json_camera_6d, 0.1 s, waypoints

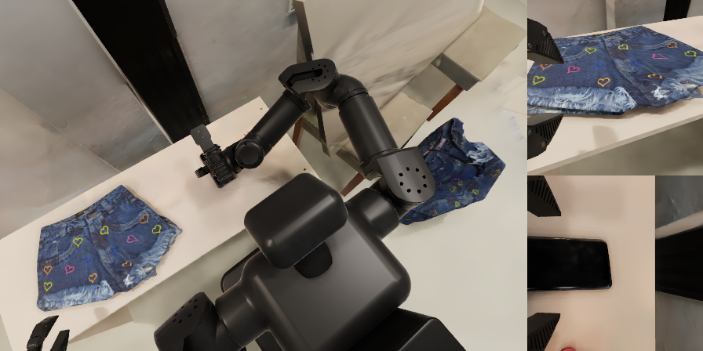R -166 -47 1048, -22 -5 97, 84 -51 17, 107. L -576 422 828, -12 -46 88, 14 87 48, 60. Camera 1038, 0 -32 -95
{"right": {"position": [-0.166, -0.047, 1.048], "rotation": [-0.488, -0.859, -0.157, 0.844, -0.510, 0.165], "gripper": 0.107}, "left": {"position": [-0.576, 0.422, 0.828], "rotation": [0.983, -0.182, 0.034, 0.144, 0.867, 0.478], "gripper": 0.060}}

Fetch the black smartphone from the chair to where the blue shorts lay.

{"right": {"position": [-0.168, -0.050, 1.040], "rotation": [-0.490, -0.857, -0.161, 0.841, -0.513, 0.171], "gripper": 0.108}, "left": {"position": [-0.576, 0.422, 0.828], "rotation": [0.983, -0.181, 0.026, 0.146, 0.862, 0.486], "gripper": 0.060}}
